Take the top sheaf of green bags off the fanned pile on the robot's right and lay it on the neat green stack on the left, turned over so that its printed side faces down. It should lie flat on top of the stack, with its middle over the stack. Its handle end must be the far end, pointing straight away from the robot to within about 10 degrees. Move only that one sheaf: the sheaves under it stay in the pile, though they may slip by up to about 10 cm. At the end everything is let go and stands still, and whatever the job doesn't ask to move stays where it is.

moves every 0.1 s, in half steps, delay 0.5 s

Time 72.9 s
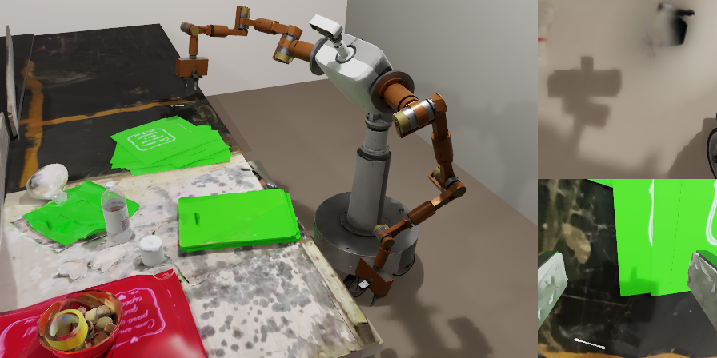C533 R404730807486598489421482441050e468672877 L603870591478597490450497586084e684754629 E500542

B515512512
B515512512
B514512512
B511509509
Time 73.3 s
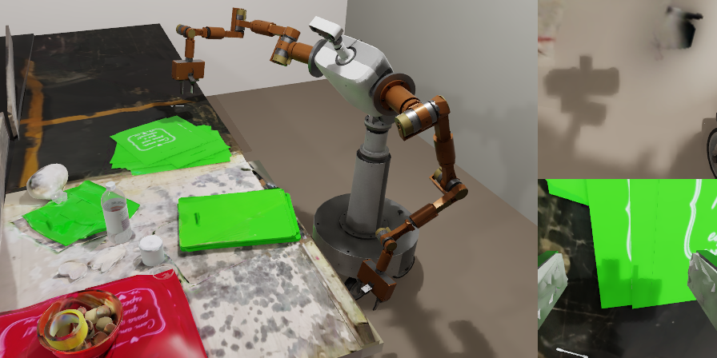C533 R401730797486598489423482439050e464672869 L605870586478597490448497585084e685754625 E500542

B507506505
hold
hold
hold
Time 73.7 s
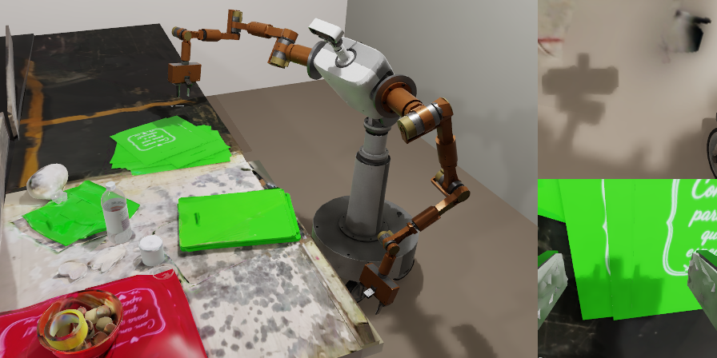C533 R398730787486598489424482437050e459672861 L606870580478597489446497584084e686754622 E500542

hold
hold
hold
R502512501
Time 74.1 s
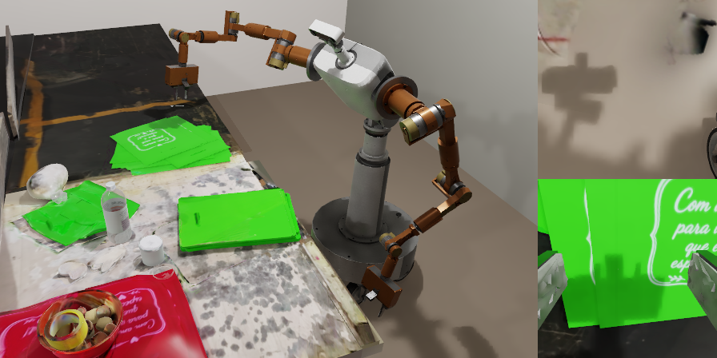C533 R396730781486598489425482436050e456672855 L608870578478597489445497583084e687754620 E500542

R502526504502500497500
R504556508506500492500
R508582510508502491500
R510602514510502488500
R512616515512502486500
R508598513509502489500
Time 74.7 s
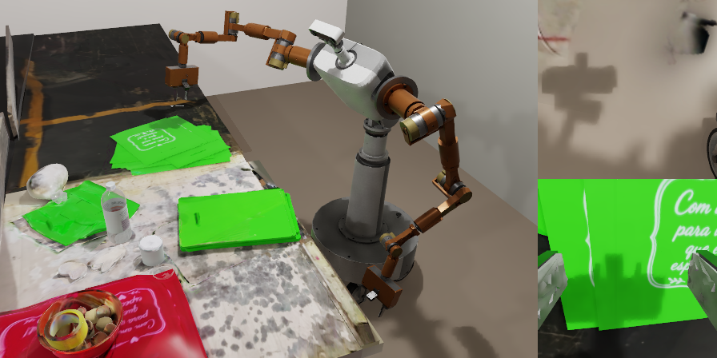C533 R397732781487599489425483436050e456672855 L608870578478597489444497583084e687754620 E500542

R506576509508500491500
R504562505505500496500
R503552502
R502540501
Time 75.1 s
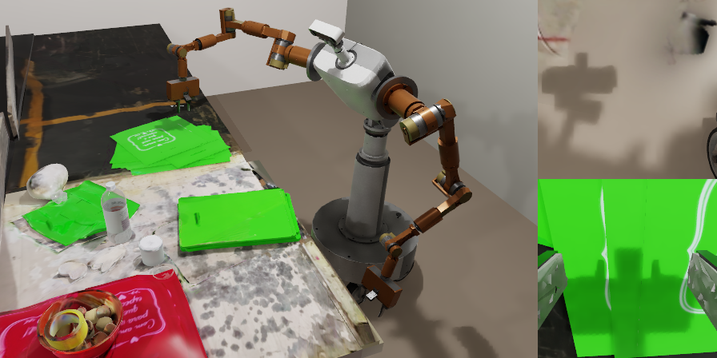C533 R398751783495600495423493436050e453667853 L608870578478597489445497583084e687754620 E500542

R500532500
R500518500
R500504500
hold
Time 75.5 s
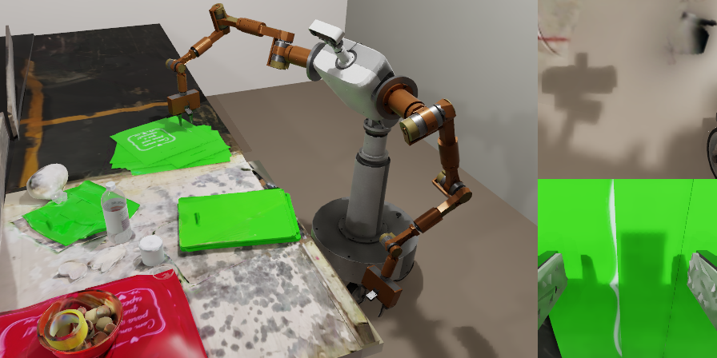C533 R399767784499600499423499436050e446659846 L608870578478597489444497583084e687754620 E500542

hold
R500502500
R500504500
R500504500
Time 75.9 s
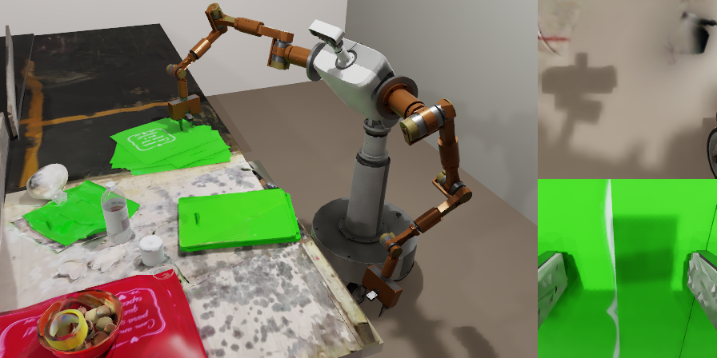C533 R399772784500600500423499436050e443657843 L608870578478597489444497583084e687754620 E500542

R500506500
R500506500
R500504500
R500504500
R500506500
R500506500
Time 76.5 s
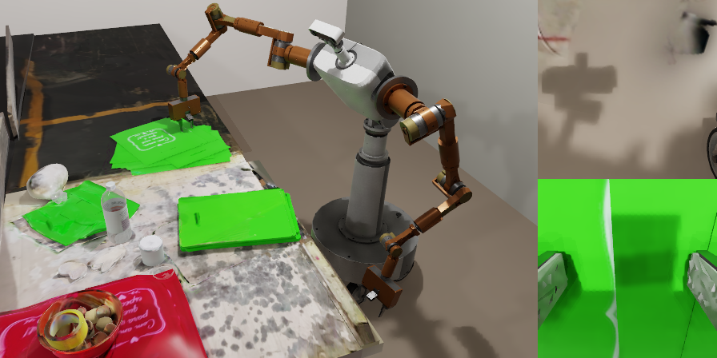C533 R399773784500600500423499436050e443657842 L608870578478597489444497583084e687754620 E500542

R500504500
R500500500
hold
hold
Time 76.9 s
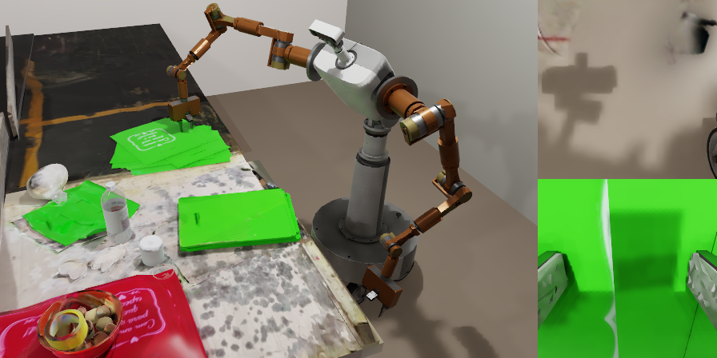C533 R399774784500600500423499436050e442657842 L608870578478597489444497583084e687754620 E500542

hold
R500502500500500500460
R500502500500500500460
R502500501500500500472
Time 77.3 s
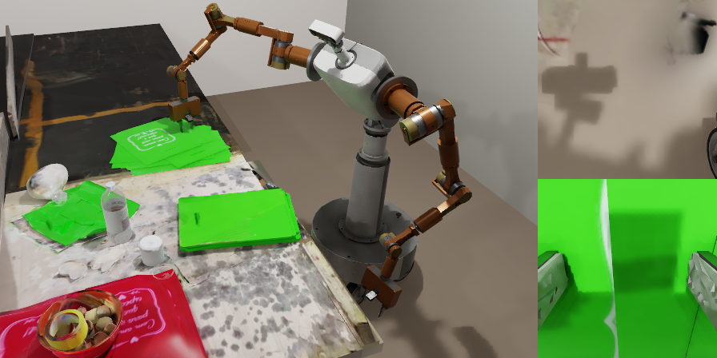C533 R399774784500600499423499436050e442657842 L608870578478597489445497583084e686754620 E500542

R501498498500500500487
R501496498500500500493
R500498500500500500493
R500500500500500500493
hold
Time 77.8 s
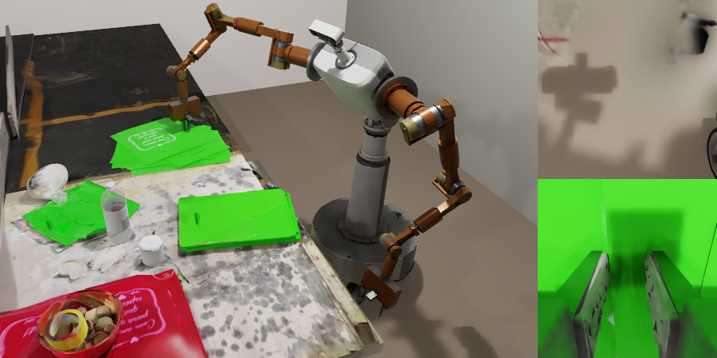C533 R399774784500600500423499436011e442657842 L608870578478597489445497583084e686754620 E500542

hold
hold
hold
R498488499503500495493
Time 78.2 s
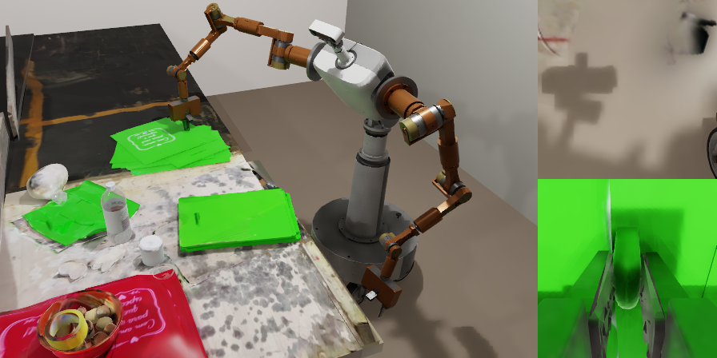C533 R399774785499600500423499436008e442657842 L608870578478597489445497583084e686754620 E500542

R497476498508500488493
R494446491517500478493
R492422487525500469493
R495398471520512473493
R501380458514524478493
R508376448509532482493
R512376441506538487493
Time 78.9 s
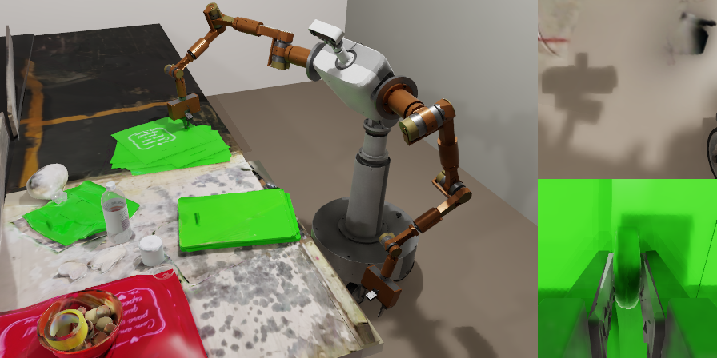C533 R400770786507600505423509437008e440656839 L607870578478597489445497583084e686754620 E500542

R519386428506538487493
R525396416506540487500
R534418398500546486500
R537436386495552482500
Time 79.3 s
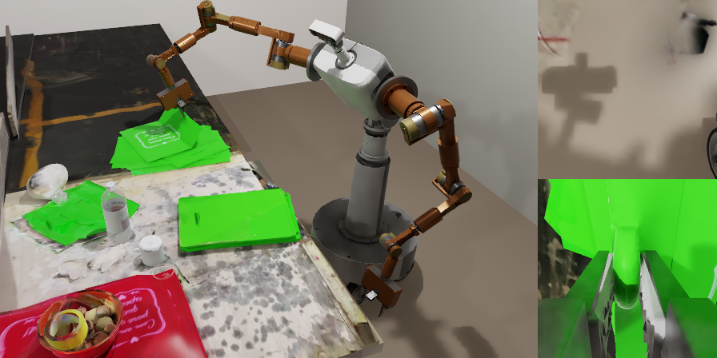C533 R400747779528595516420533450008e432650826 L608870577478597489444497583084e687754620 E500542

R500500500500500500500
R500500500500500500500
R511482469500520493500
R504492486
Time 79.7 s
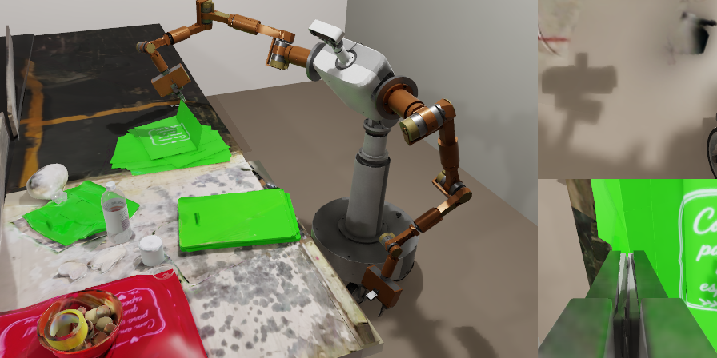C533 R405723762542590508412543480000e429646818 L608870578478597489445497583084e687754620 E500542

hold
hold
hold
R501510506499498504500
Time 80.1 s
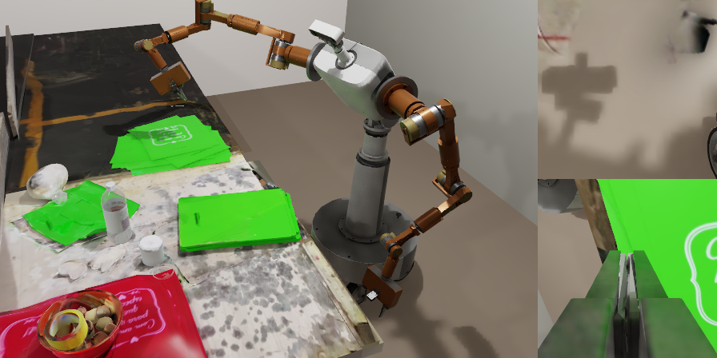C533 R407718753547588500412547493000e428645815 L609870578479597489445497583084e687754620 E500542

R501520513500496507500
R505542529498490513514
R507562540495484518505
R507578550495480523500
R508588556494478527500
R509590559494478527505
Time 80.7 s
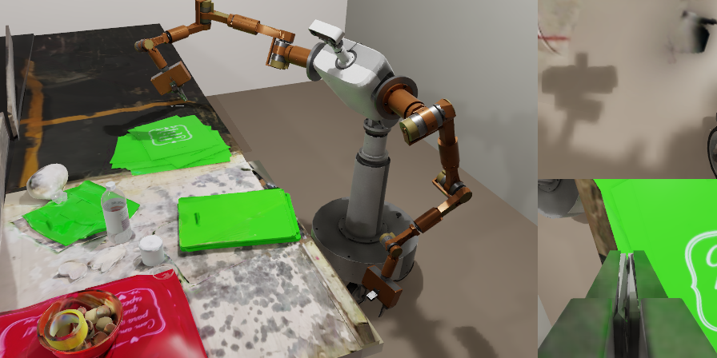C533 R408719753546589500412546492000e429645816 L609870578479597489445497583084e687754620 E500542

R508588560494478527505
R511588560494478527505
R510588557494480527505
R507576543496484521500
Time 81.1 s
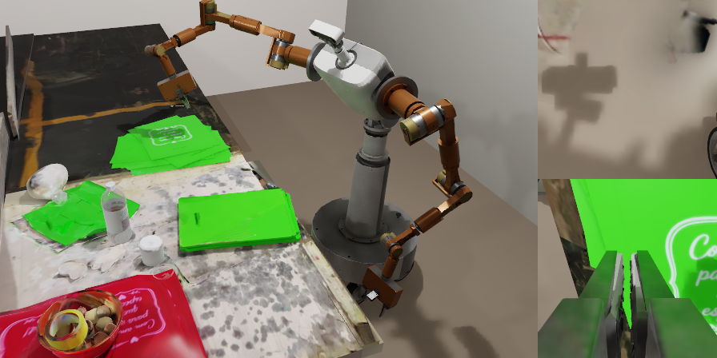C533 R409734761531595502407531478002e433650827 L609870578479597489444497583084e687754620 E500542

R505562532496488517500
R504554519499494509500
R503550509
R501538506
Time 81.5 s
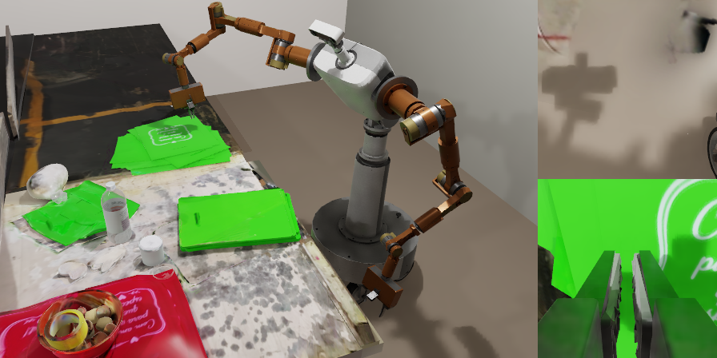C533 R410754774510600502408510461004e443658842 L609870578479597489444497583084e687754620 E500542

R502528501
R500514500
hold
hold
